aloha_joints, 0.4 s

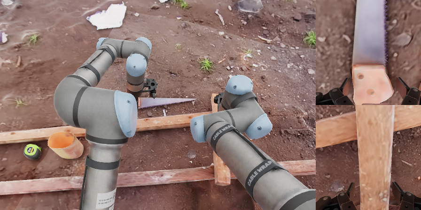R joints -75 -94 -126 -59 90 19, 406 -300 98, -16 -5 -99, -6 -100 5, 73. L joints -98 -146 -56 -249 263 -108, 589 92 21, -1 13 -99, -99 -16 -1, 87. Camera 70 -44 927, 50 1 -87, 4 -100 1
[-1.706, -2.541, -0.983, -4.354, 4.588, -1.881, 1.00, -1.301, -1.642, -2.204, -1.032, 1.570, 0.326, 0.83]

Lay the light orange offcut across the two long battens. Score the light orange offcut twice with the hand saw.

[-1.708, -2.469, -0.902, -4.509, 4.588, -1.884, 1.00, -1.299, -1.549, -2.049, -1.277, 1.570, 0.328, 0.83]
